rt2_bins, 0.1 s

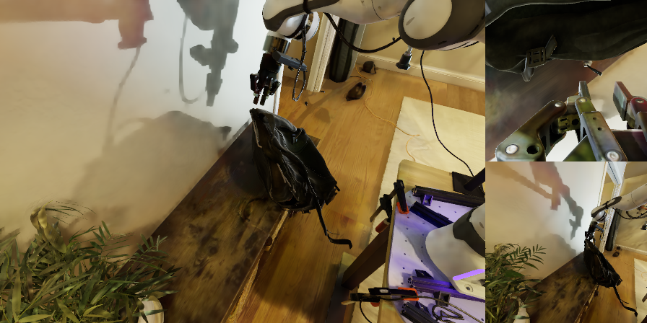R 665 -265 261, 5 51 -86, 50 73 46, 30. Camera 369 430 782, 31 -58 -76, -88 -47 0

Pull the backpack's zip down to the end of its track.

1 128 128 128 128 128 128 167
